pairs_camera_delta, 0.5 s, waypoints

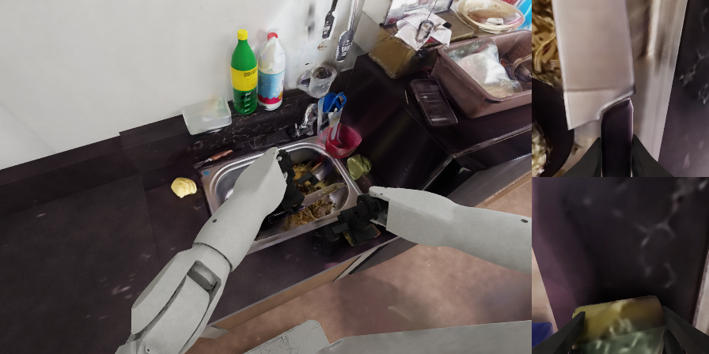R 267 184 841, -4 55 83, -34 -79 51, 56. L 89 107 864, 27 69 67, 42 54 -73, 23. Base. Head -24 58. Camera 831, 0 -54 -84

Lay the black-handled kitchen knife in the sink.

R: position x=+0 y=+0 z=+0 grip=+19 | L: position x=+0 y=+0 z=-1 rotation rx=+0.0 ry=+0.0 rz=+0.1 grip=-23 | base forward=+0 left=+0 turn_left=+0.0
